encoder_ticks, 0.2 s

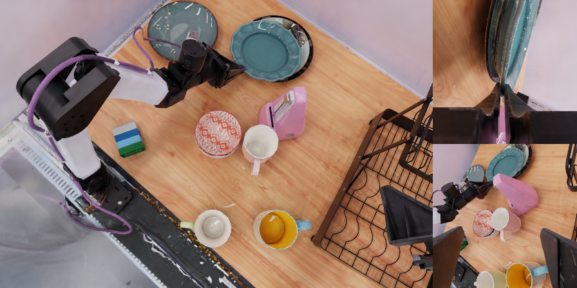R joints 1 68 78 -31 -38 24, 323 -187 358, 73 62 -30, 38 -72 -58, 86. L joints -6 109 45 36 3 -89, 476 214 65, 88 -14 -46, 45 -6 89, 4. Camera 132 2 763, 19 17 -97, 65 -76 0
2056,2821,2932,1696,1612,2323,86,1983,3284,2565,2463,2083,1037,4

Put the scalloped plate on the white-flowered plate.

2056,2821,2932,1696,1612,2323,86,1984,3275,2518,2606,2085,1034,0
